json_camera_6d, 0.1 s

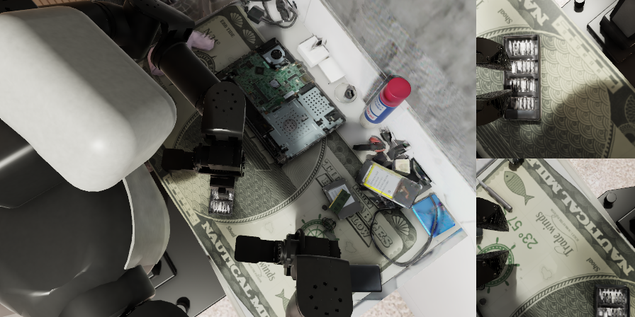R 122 230 827, 0 28 96, 10 -96 27, 27. L -32 68 932, 0 27 96, 11 -96 27, 27. Camera 964, 0 -28 -96
{"right": {"position": [0.122, 0.230, 0.827], "rotation": [-0.995, -0.094, 0.032, 0.099, -0.957, 0.274], "gripper": 0.027}, "left": {"position": [-0.032, 0.068, 0.932], "rotation": [-0.994, -0.104, 0.027, 0.107, -0.957, 0.270], "gripper": 0.027}}

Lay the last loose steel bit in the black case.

{"right": {"position": [0.123, 0.230, 0.827], "rotation": [-0.995, -0.094, 0.032, 0.099, -0.957, 0.273], "gripper": 0.026}, "left": {"position": [-0.008, 0.083, 0.916], "rotation": [-0.994, -0.101, 0.035, 0.107, -0.957, 0.270], "gripper": 0.026}}
